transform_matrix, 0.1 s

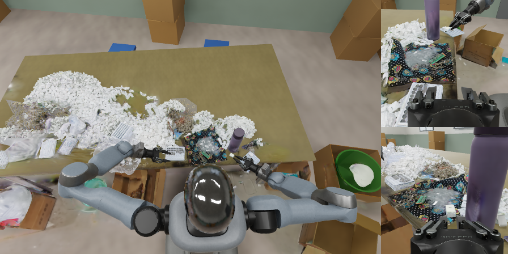R 399 -246 67, 66 66 -36, 71 -70 1, 17. L 403 180 119, 3 -82 -58, -100 -3 0, 49. Camera -86 41 1325, 50 0 -86, -4 -100 -2
right matrix: 0.249 0.712 0.657 0.399 0.260 -0.702 0.663 -0.246 0.933 0.006 -0.360 0.067; gripper: 0.017
left matrix: 0.017 -0.999 0.029 0.403 -0.575 -0.033 -0.818 0.180 0.818 -0.003 -0.575 0.119; gripper: 0.049

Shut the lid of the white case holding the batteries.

right matrix: 0.268 0.682 0.681 0.395 0.257 -0.732 0.632 -0.284 0.929 0.006 -0.371 0.062; gripper: 0.010
left matrix: 0.016 -1.000 0.027 0.403 -0.574 -0.032 -0.819 0.180 0.819 -0.002 -0.574 0.119; gripper: 0.050
